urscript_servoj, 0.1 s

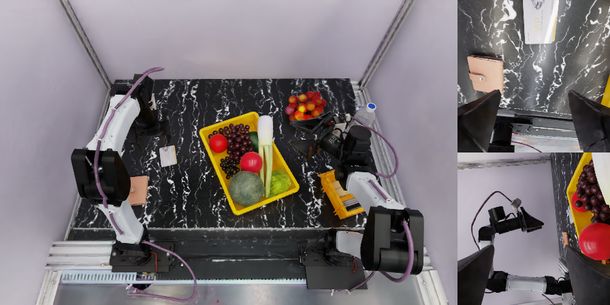R joints -5 71 31 28 -49 82, 328 -182 230, 71 69 -13, -10 -8 -99, 83. L joints -5 103 95 -72 -1 -17, 338 277 158, 16 2 -99, 22 -98 2, 81. Camera -172 14 963, 50 1 -86, 0 -100 -1
servoj([-0.0880, 1.2367, 0.5449, 0.4829, -0.8519, 1.4320]) # right
rq_move(15) # right
servoj([-0.0808, 1.8056, 1.6544, -1.2585, -0.0251, -0.2930]) # left
rq_move(20) # left

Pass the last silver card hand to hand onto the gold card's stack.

rq_move(11) # right
servoj([-0.0818, 1.8126, 1.6521, -1.2570, -0.0276, -0.2964]) # left
rq_move(18) # left
